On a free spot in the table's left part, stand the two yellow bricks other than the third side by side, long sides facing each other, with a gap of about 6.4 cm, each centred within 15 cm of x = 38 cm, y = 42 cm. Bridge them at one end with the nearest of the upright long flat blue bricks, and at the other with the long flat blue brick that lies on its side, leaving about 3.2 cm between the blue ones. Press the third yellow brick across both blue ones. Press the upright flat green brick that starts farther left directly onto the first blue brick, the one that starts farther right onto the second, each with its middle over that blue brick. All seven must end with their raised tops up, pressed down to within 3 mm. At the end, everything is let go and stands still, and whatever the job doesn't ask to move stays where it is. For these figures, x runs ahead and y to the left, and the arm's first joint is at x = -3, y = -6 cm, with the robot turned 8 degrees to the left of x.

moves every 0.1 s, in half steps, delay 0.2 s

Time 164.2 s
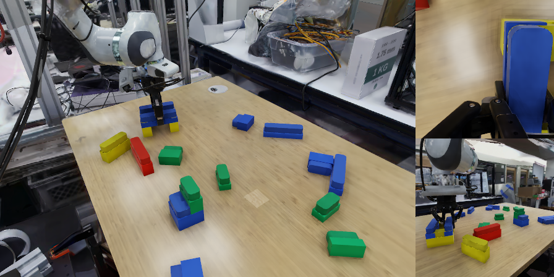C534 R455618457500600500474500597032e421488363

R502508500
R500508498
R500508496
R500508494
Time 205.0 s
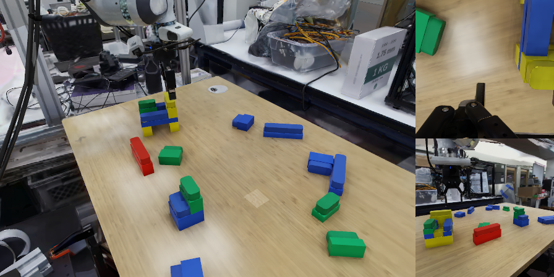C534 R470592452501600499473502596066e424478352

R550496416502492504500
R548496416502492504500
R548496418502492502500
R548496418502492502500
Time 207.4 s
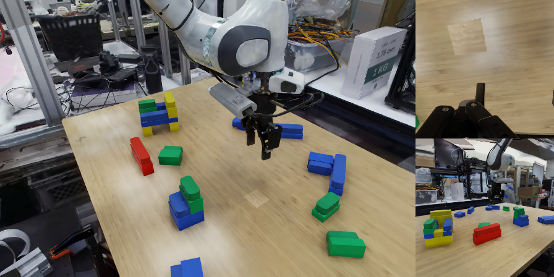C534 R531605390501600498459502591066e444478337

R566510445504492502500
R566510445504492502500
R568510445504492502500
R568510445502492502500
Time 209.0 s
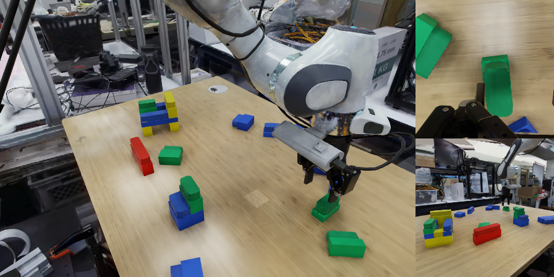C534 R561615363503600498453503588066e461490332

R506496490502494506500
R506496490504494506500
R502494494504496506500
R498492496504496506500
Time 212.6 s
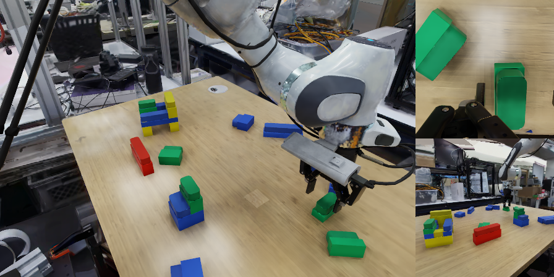C534 R562619360498600499443499582066e465493330

R532536507502496494500
R532534507502498494500
R530534507502498494500
R528530507
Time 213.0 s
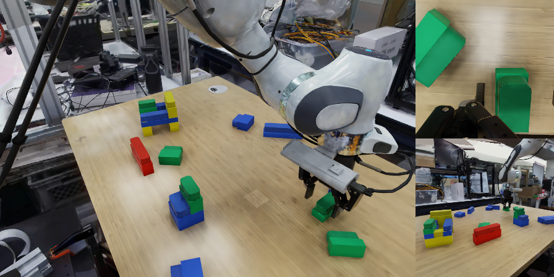C534 R562623360497600499443499582066e466495330

R528524507
R528518507
R530516507
R530514507
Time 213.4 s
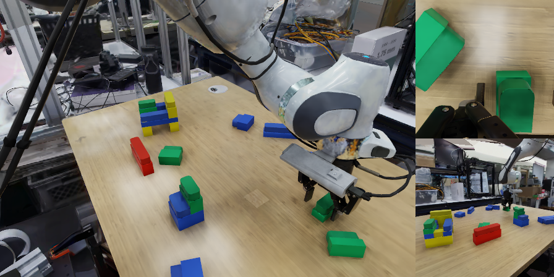C534 R562625360498600499443499582066e467497330

R524516505500498496460
R516514503500498498460
R510508504500498498460
R504502502500498500460
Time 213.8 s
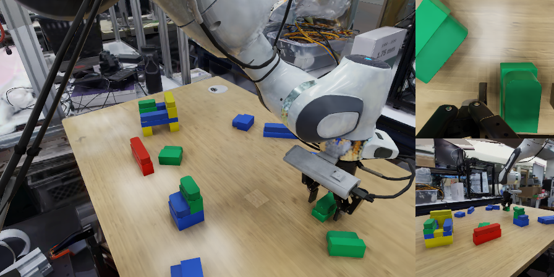C534 R565626361499600500442500582057e468498330

R500496500498498500460
R498494498498500500468
R496496496498500500468
R494498496498500500468
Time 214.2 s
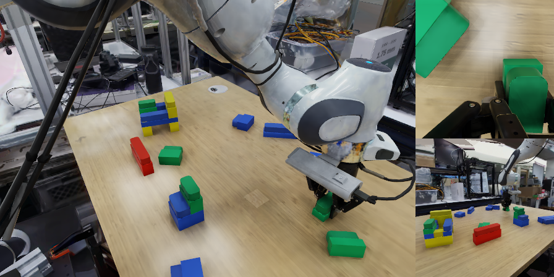C534 R566627361500600501442500581032e469500331

R494498496
R494498496
R494498496
R494498498
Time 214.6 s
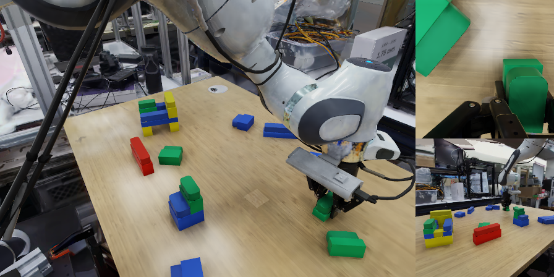C534 R566627361500600500442500581032e469500331

R494498498
R494498498
R494498498
R494496498
R496496498
R496494500
R498496500
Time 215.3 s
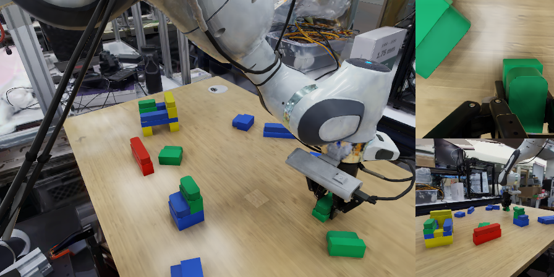C534 R566627361500600500442500581032e469500331

R498496500
hold
hold
hold
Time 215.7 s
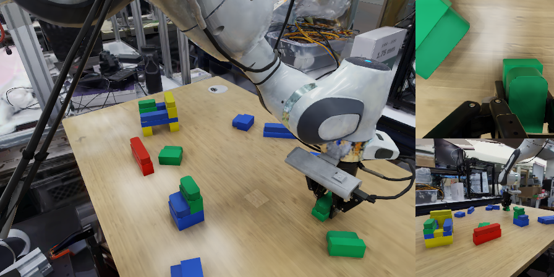C534 R566627361500600500442500581032e468499331

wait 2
R498472502
R494442504
R485420513
R471406517500502502490
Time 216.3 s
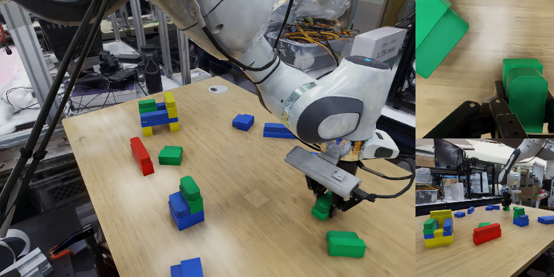C534 R566625361501600500442500581032e467498330

R453410526498504504490
R441418531498506504490
R430434537498506504490
R424444540498506504490
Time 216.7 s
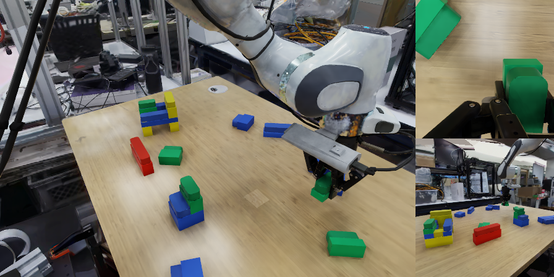C534 R563613365501600500443500582032e463491330

R420454542498506504490
R420460544498506504490
R420466546498506502490
R418470546498506502490
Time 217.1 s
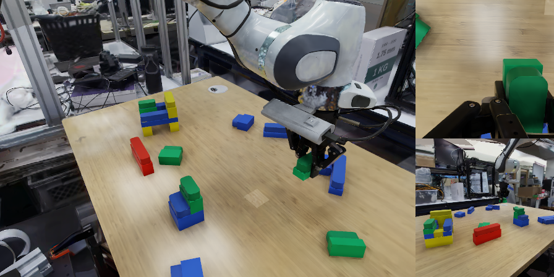C534 R553604373501600500445500584032e455484331

R418476548498508502490
R420478550500508502490
R422480552500508500490
R426482551500508500490
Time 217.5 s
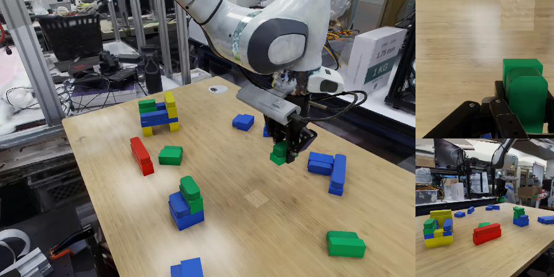C534 R541601381500600500448500586032e448478332

R426482553500506498490
R429482557502506498490
R429484559502506498490
R431484559502508498490
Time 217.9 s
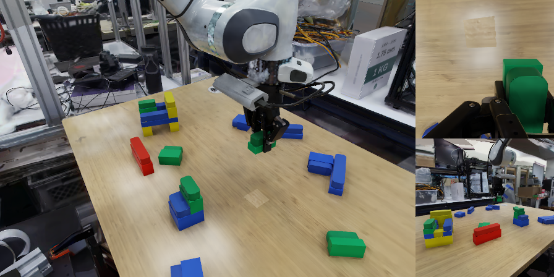C534 R529598389499600499452501587032e442475333

R433484559502508498490
R433484561504508498490
R433482561504508498490
R433482561504506498490
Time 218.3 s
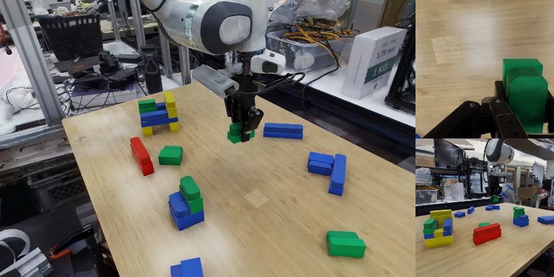C534 R518596398499600498455501589032e437472334

R433482561502506496490
R433482561502506496490
R433484563502508498490
R433484563502508498490
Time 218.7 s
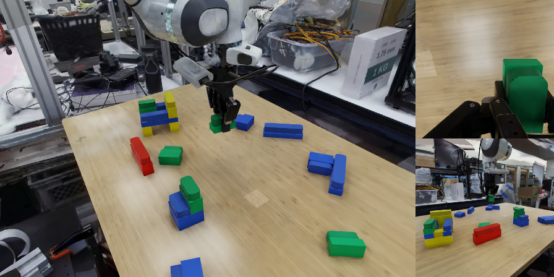C534 R506594407499600499458501591032e433470335

R435484563502508498490
R433482561502508498490
R433482561502508500490
R431482561502506500490
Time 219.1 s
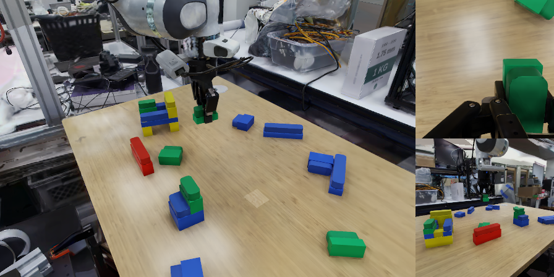C534 R495592416500600499462501592032e429469336

R431482559500506500490
R431482559500506500490
R431480561500508500490
R431480563498508502490
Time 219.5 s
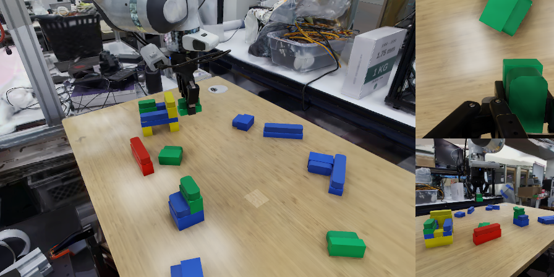C534 R484591425500600500465500594032e425469337

R433480565498508502490
R435480567498508502490
R435486569498508502490
R435490571498508502490
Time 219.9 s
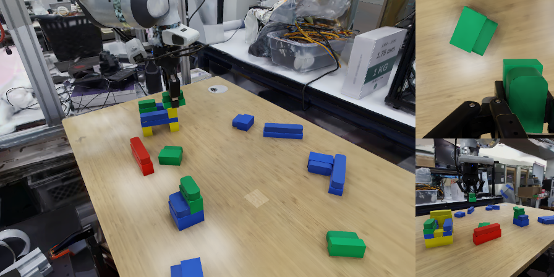C534 R472589433501600501469499595032e422469339

R435502573498508502490
R435510575496506502490
R439526575496506502490
R441538575496506502490
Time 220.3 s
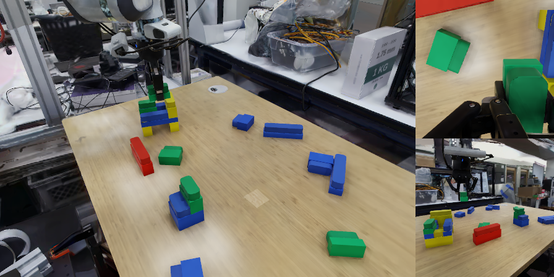C534 R460587441501600501472499596032e420469341

R465532560496506502490
R474542553
R482546549
R484548547500504502490
